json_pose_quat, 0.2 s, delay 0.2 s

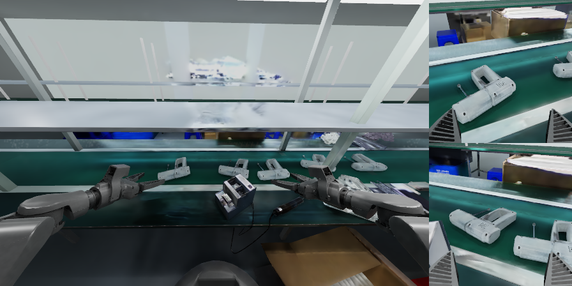R 481 -331 201, 81 30 -50, 34 -94 0, 119. L 481 331 201, 82 -30 -50, -34 -94 -1, 119. Base. Camera 44 25 665, 86 -1 -51, -1 -100 1
{"right": {"position": [0.481, -0.331, 0.201], "rotation": [0.087, -0.853, -0.152, -0.492], "gripper": 0.119}, "left": {"position": [0.481, 0.331, 0.201], "rotation": [0.085, 0.852, -0.153, 0.494], "gripper": 0.119}, "base": [0.000, 0.000, 0.000]}

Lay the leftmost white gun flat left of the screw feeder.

{"right": {"rotation": [0.087, -0.853, -0.151, -0.492]}, "base": [0.019, 0.003, 0.001]}
